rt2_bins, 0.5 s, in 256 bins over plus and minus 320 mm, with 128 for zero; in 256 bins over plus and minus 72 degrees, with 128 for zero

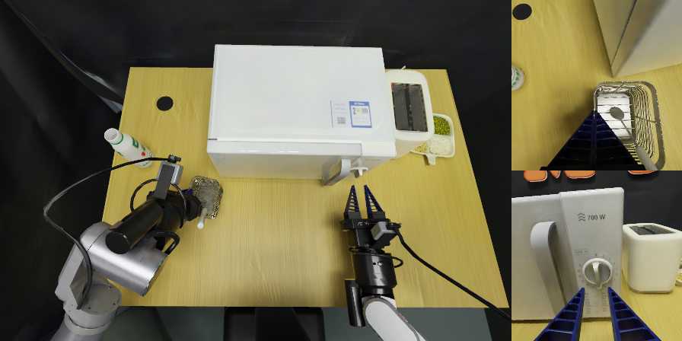R 427 -209 136, 100 1 -1, 1 -100 -6, 32. L 422 242 132, 57 -13 -81, -22 -98 0, 2. Camera 296 70 750, 28 0 -96, 0 -100 0

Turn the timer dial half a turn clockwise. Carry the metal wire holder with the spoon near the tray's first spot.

0 114 115 140 121 142 166 166 118 85 128 127 127 84 255
